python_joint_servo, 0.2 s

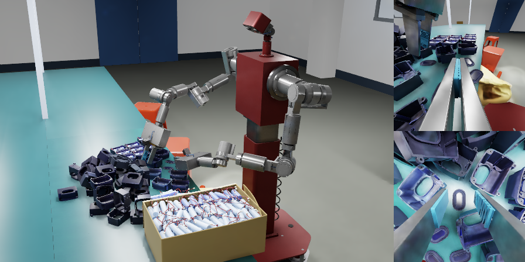R joints 165 -110 37 23 -142 68 18, 565 -56 56, 40 15 -90, 35 -94 0, 40. L joints -97 -85 132 -92 -62 32 57, 435 -5 58, 35 -90 -26, -93 -36 -1, 0. Camera 943 1681 840, -32 -88 -34, -94 34 0
right.servo_j([2.887, -1.925, 0.650, 0.395, -2.477, 1.181, 0.322])
right.gripper.move(0.040)
left.servo_j([-1.701, -1.485, 2.309, -1.599, -1.083, 0.561, 0.993])
left.gripper.move(0.000)

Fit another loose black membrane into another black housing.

right.servo_j([2.889, -1.930, 0.651, 0.376, -2.475, 1.171, 0.312])
right.gripper.move(0.039)
left.servo_j([-1.688, -1.489, 2.307, -1.596, -1.101, 0.544, 1.015])
